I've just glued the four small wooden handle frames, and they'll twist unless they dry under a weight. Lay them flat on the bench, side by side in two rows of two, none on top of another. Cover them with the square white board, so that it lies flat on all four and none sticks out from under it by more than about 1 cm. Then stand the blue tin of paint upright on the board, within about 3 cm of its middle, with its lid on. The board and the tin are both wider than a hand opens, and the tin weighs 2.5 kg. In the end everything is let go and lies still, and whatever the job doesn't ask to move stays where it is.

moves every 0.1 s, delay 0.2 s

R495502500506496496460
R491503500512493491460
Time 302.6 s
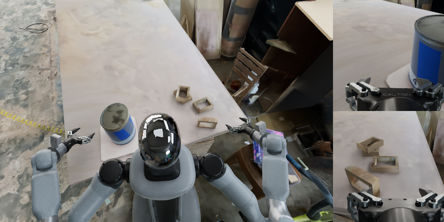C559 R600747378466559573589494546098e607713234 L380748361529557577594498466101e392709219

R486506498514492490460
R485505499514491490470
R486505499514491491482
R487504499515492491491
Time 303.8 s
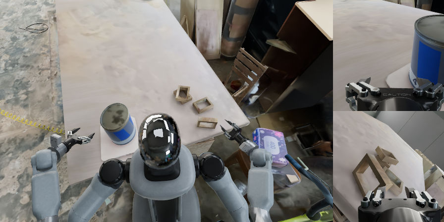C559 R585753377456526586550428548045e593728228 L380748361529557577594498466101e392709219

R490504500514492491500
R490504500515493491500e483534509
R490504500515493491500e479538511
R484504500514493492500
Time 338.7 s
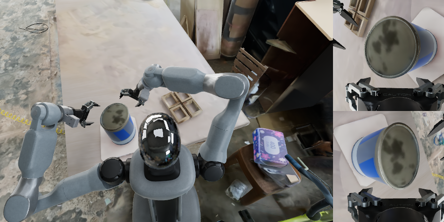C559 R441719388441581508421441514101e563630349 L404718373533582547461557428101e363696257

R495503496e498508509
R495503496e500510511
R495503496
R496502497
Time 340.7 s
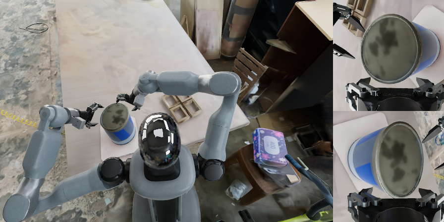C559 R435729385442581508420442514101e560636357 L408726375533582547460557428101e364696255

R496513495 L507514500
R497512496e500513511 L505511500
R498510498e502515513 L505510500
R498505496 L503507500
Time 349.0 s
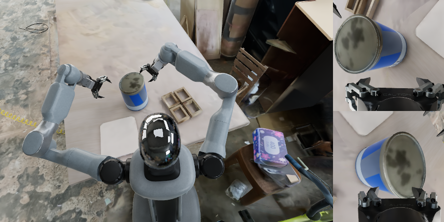C559 R462726440446583516429445543062e571664373 L405730421534589531457544421101e361691312

R509502471494506497460 L484509475494494499500e496496481
R510502465494507497465 L480511471493493499500e496495478
R507502476496504497478 L486508480495495500500
R504505475495504497492 L490511481495495500500
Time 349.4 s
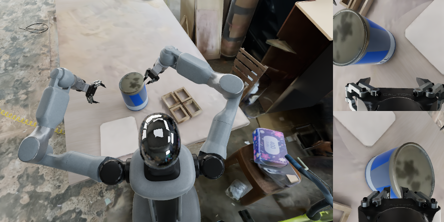C559 R465727430450585515431451554009e576662370 L397733412533591527465538415101e359691305

R505507473494508497500e507500497 L491515476494495499500
R505508467493508496500 L488520471493494499500
R503505476495504498500 L493515480496496499500
R501509478495505498500 L496516481496496499500
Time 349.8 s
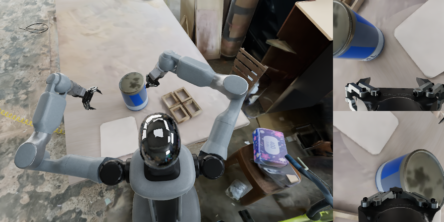C559 R466729419455588511435459564000e579660368 L392740402531592521472530409101e358692297

R500513474494508497500 L495521478495495499500
R498516468493507496500 L493526473494495500500
R499512477496504497500 L496517482496497500500
R497515480496505498500 L498518483496496499500
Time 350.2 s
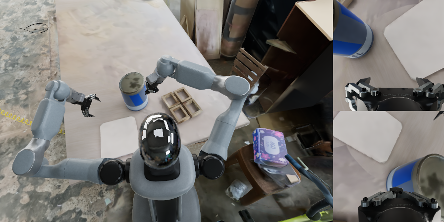C559 R465733410458591508441466573000e579660368 L390748394531594517478525406101e357694292

R496519477495507498500 L498523479496495499500
R495524472494506497500 L496528473494494499500
R496517479495504497500 L498518482496497500500
R495518481496504498500e490492500 L498518484496497500500
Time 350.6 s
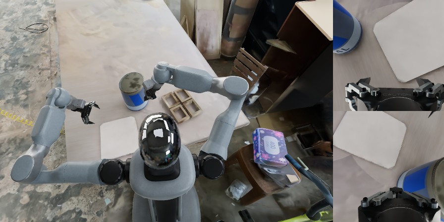C559 R463739401461592506447472580000e578660369 L388756386531594513484519403101e357696285

R493522480495505498500e488491500 L498523480495495499500
R495528476495506496500 L497528474494494499500
R497519484497504497500 L498518483496496500500
R495521482496504497500e486493501 L499514487497497500500
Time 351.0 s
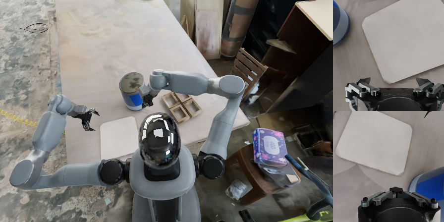C559 R460747394464593503453479586000e573659370 L387765378531595509490512401101e358697280

R492524481494507497500e481492501 L499515487497497500500
R493530477494507496500 L497518483496496499500
R493529479494507496500 L499510490498498499500
R493527478494506497500e480500504 L499503497
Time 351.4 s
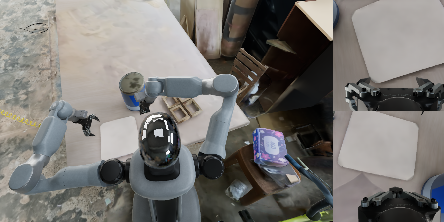C559 R456755387466594499460487591000e567658371 L386772372531595505495507400101e358698277

R493521481495505498500e480492500
R498518488497504497500
R499513493498503498500
R499511493498502498500e487490496
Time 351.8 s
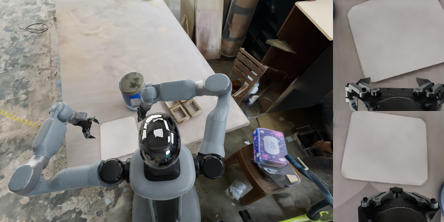C559 R452764379469595494467495594000e560658373 L386773371531595505495507400101e358698275

R499509493498502499500e484483493
R500508497499502498500
R502508498
R501507497e488487494
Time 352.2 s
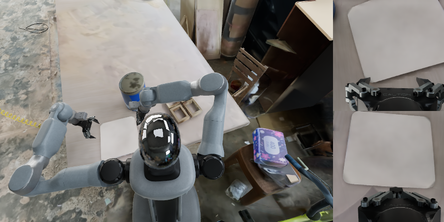C559 R451767376469595492470498595000e555655372 L386773371531595505495507400101e358698276

R501506497499502499500e486483492
R502505499
R502505499
R501506497499501499500
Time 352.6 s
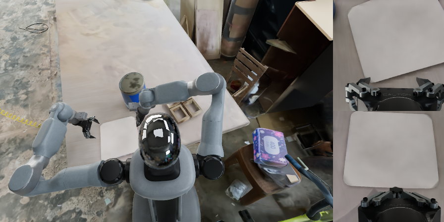C559 R450769375470595492472499596000e551652370 L386773371531595505495507400101e358698276

R501505497e490491494
R502503499e491490494
R503500504
R503501503
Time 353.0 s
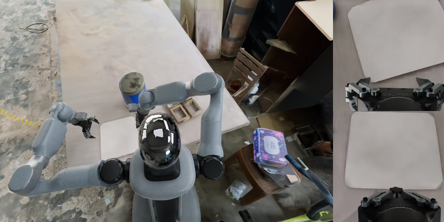C559 R450770373470595491472501596000e549651370 L386773371531595505495507400101e358698276

R502501502
R502501502
R501500502
hold
hold
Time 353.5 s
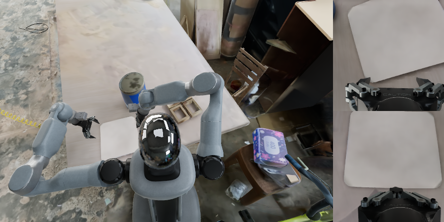C559 R450770374471595491472501596000e549650369 L386773371531595505495507400101e358698276

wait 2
R501509500 L503508501
R501517500500501499500 L506516501
R501515499 L505514498
R500513498 L505511498
